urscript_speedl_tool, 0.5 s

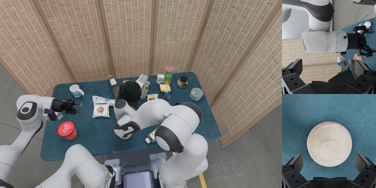R -111 1131 480, 0 100 0, 49 0 -87, 85. L -351 855 479, 98 22 -1, -22 98 0, 85. Camera 1237, 1 82 57, 100 -1 0

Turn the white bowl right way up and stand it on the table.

speedl(in_tool([0.000, 0.000, 0.000, 0.00, 0.00, 0.00]), a=5) # right
rq_move(0) # right
speedl(in_tool([-0.001, 0.000, -0.001, 0.01, 0.00, 0.00]), a=5) # left
rq_move(0) # left
